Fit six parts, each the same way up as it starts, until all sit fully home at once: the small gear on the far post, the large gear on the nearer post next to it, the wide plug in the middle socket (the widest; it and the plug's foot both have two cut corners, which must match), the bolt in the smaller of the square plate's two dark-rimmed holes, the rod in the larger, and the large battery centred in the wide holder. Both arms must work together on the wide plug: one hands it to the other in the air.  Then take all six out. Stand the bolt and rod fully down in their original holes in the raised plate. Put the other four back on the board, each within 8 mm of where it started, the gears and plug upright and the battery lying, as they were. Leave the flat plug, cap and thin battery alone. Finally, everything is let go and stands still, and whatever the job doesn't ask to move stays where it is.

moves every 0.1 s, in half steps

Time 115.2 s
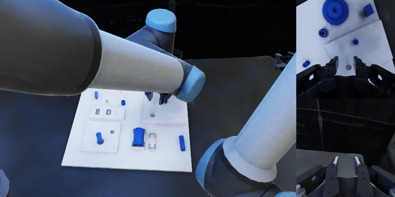C548 R617635422496544590599490510030 L508661393500600499591500459031

L319468376502452500500
L314480361502450500500
L332498360502452500500
L365508381500462500500
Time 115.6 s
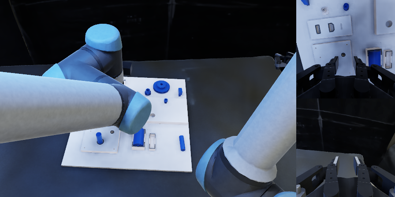C548 R617635422496544590599490510030 L476658369500600500599500488031

L414512421500474500500
L462506466500488500500
L490504490
hold
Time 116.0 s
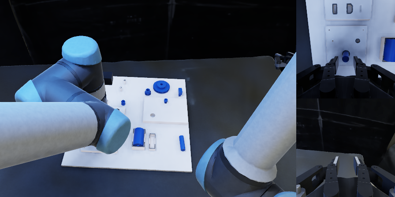C548 R617635422496544590599490510030 L469659362500600500600500496031

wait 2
L498516500
L498544500
L498554500
L498538498
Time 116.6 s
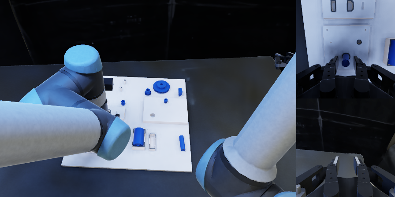C548 R617635422496544590599490510030 L469665362500600501600500496031

L498512498
L498504498
L498504498
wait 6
L500500500500500500468
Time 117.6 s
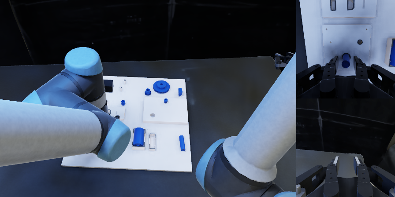C548 R617635422496544590599490510030 L468666362500600500600500496031

L500498500500500500468
L500498500500500500469
L500498500500500500483
L502498502500500500485
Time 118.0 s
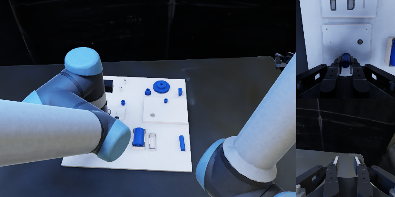C548 R617635422496544590599490510030 L468666361500600500600500496015

L502496502500500500485
L502484502500500500485
L502472502
L502474502
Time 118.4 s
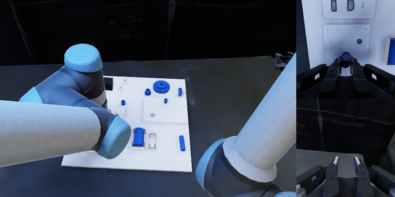C548 R617635422496544590599490510030 L468664361500600500600500496015

L502486502
L502494502
L502496502
L502496502
L502496502
L502496502
hold
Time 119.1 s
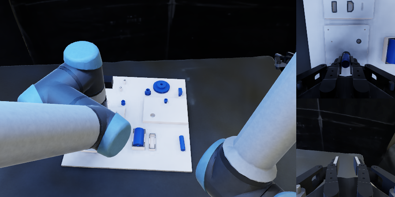C548 R617635422496544590599490510030 L468662362500600500600500496015

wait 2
L505498505500504498490
L519496516500516500490
L540494533500532500490
L560492547500546500490
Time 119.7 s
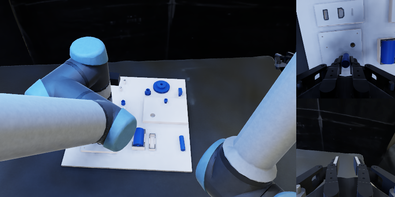C548 R617635422496544590599490510030 L473661366500600500599500483015

L576492556500556500490
L588494561500566500490
L598498562500570502490
L600500559500572502490
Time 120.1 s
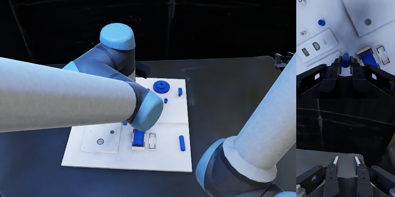C548 R617635422496544590599490510030 L489659377501600501584500445015

L601504555500570502490
L594506548500566500490
L580508539498554502490
L562508527498542502490
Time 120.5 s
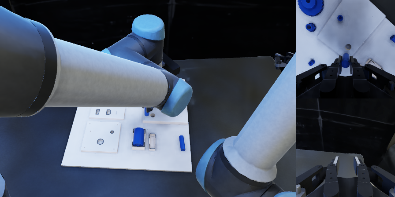C548 R617635422496544590599490510030 L506659386501600501557500418015

L540508516500526502490
L517508506500512500490
L506506501
L502506498
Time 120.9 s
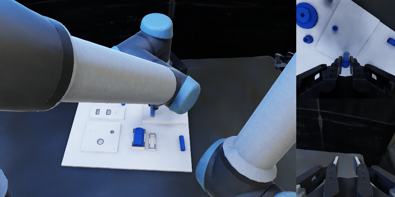C548 R617635422496544590599490510030 L509660387501600501550500413015

L500506500
L500506500
L500506500
hold
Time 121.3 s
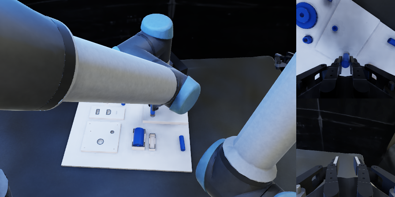C548 R617635422496544590599490510030 L509660387500600500550500413015

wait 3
L500504498
L500512498
L498516498
L498512498
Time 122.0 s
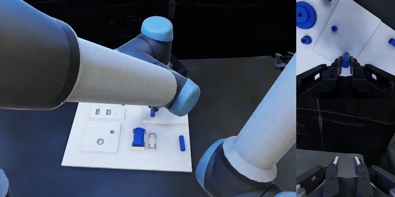C548 R617635422496544590599490510030 L510662387501600501550500413015

L498506498
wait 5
L498504498
L500504498
L500506500
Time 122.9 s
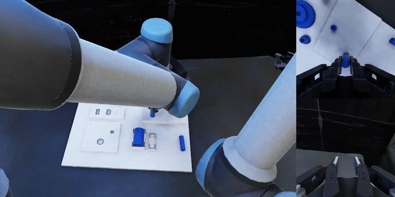C548 R617635422496544590599490510030 L509663387501600500550500413015

L500504500
L500504500
L498504500
L498504500
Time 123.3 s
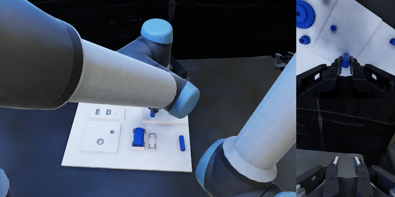C548 R617635422496544590599490510030 L509663387501600501550500413015

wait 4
L500506500
L500510500
L500512500
L500510500
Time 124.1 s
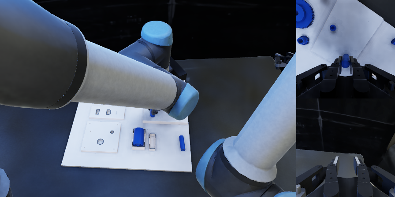C548 R617635422496544590599490510030 L509665387500600500550500413015

L500508500
L500506500
L500504500500500500514
L500502500500500500514
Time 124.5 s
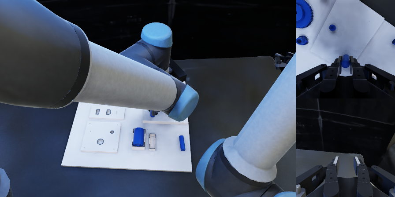C548 R617635422496544590599490510030 L509666387500600500550500413018

L500498500500500500514
L500496500500500500508
L500484500
L500472500
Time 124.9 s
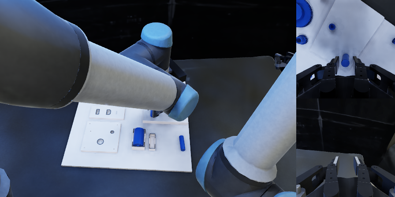C548 R617635422496544590599490510030 L509665387500600500550500413029

L502462502
L504464503
L504470503502500498540
L504478503502500498540
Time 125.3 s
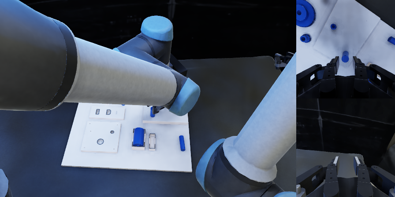C548 R617635422496544590599490510030 L509661386500600500550500413035

L503484505502500498540
L504490503500500500531
L504490503500500498519
L504490503502500498506
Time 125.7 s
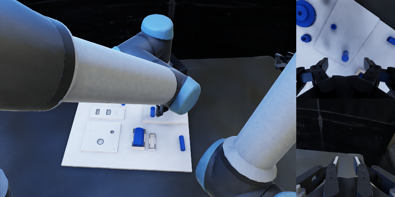C548 R617635422496544590599490510030 L509660386500600500550500413072

L503492505
L502496502
hold
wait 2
L496500491500508500500
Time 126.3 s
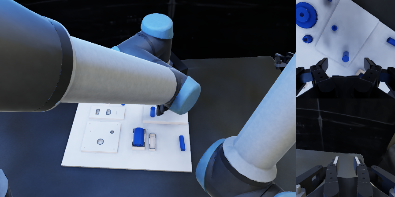C548 R617635422496544590599490510030 L509660387500600501549500413072

L485506464500526500500
L471514429500550500500
L458520404500566500500
L451524398500572500500
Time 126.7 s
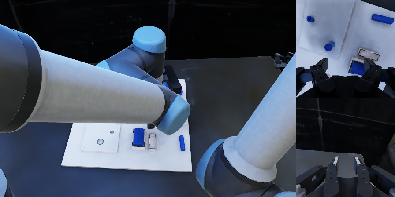C548 R617635422496544590599490510030 L504662374500600500520500402072

L453522411500564500500
L468516438500544500500
L486508471500520500500
L498502491
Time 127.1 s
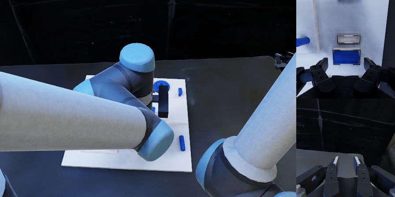C548 R617635422496544590599490510030 L498665364500600500495500400072

hold
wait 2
L500510500
L500526500
L500532500
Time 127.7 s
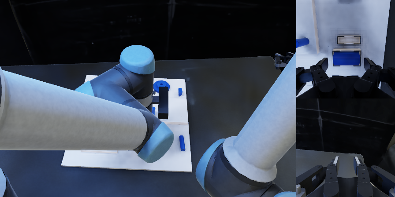C548 R617635422496544590599490510030 L499667364501600501495501400072

L498522498
L498510498
L498504498
hold
L498504498
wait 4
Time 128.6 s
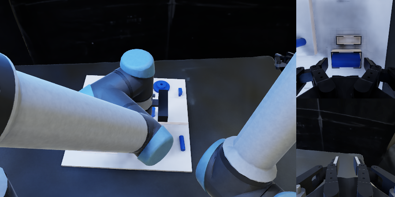C548 R617635422496544590599490510030 L498669364501600500495500400072

L500500500500500500460
L502498500500500500460
L502498500500500500460
L500498500500500500460
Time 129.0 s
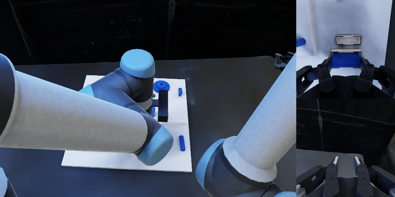C548 R617635422496544590599490510030 L498669364500600500495500400054

L500494502500500500460
L502494502500500500460
L502482502500500500460
L502472502
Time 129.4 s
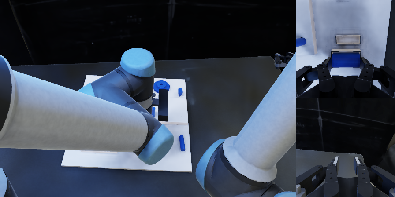C548 R617635422496544590599490510030 L498667364500600500495500400054

L502462502
L502462502
L503462505
L503474505
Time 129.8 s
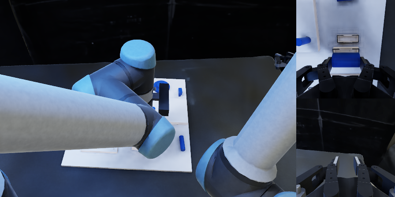C548 R617635422496544590599490510030 L498662364500600500495500400054

L502484502
L502492502
L502494502
L502494502
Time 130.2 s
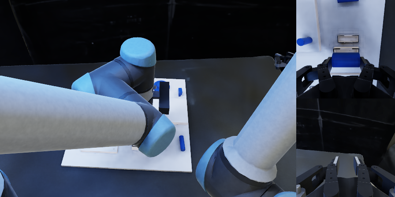C548 R617635422496544590599490510030 L498661364500600500495500400054

L502496502
hold
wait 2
L545508501
L629528495500502500490
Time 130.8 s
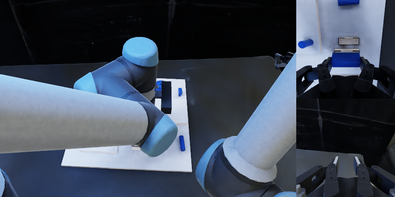C548 R617635422496544590599490510030 L503661364500600500495500400054

L664540486
L609530487
L534512495
hold
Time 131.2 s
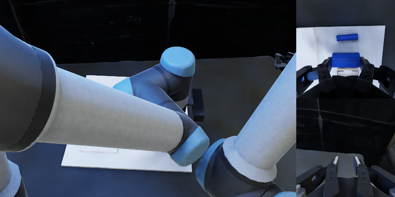C548 R617635422496544590599490510030 L520666362500600500494500400054

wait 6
L500506500
L498512500
L498518500
L498514498
L498510498
